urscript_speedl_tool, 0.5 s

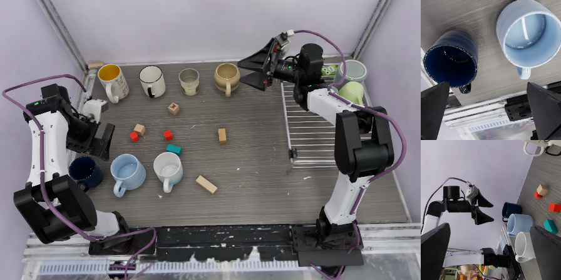R 67 660 611, -92 1 39, 11 96 25, 89. L -386 768 407, 9 96 25, 95 -2 -30, 89. Camera 942, -4 87 50, 100 5 0

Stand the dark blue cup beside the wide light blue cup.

speedl(in_tool([0.000, 0.000, 0.000, 0.00, 0.00, 0.00]), a=5) # right
rq_move(0) # right
speedl(in_tool([-0.001, 0.000, 0.000, 0.00, -0.01, 0.01]), a=5) # left
rq_move(0) # left
